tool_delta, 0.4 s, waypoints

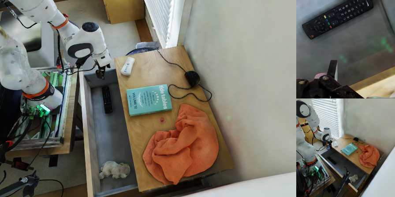R -255 917 650, -1 100 0, 26 0 97, 78. Camera 967, -1 89 46, 100 1 0

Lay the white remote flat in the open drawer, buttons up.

R464538467500501421499
